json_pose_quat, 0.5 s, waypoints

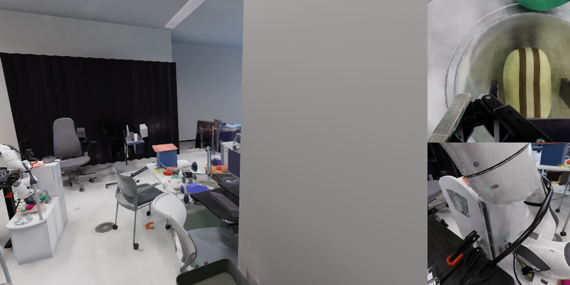R 528 -250 -400, 20 34 -92, 85 -53 -1, 71. Camera 1527 -2984 790, 36 91 -22, 93 -36 0
{"arm": {"position": [0.528, -0.250, -0.400], "rotation": [0.103, -0.857, -0.474, -0.176], "gripper": 0.071}}

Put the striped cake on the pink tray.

{"arm": {"position": [0.528, -0.250, -0.399], "rotation": [0.103, -0.856, -0.476, -0.175], "gripper": 0.070}}
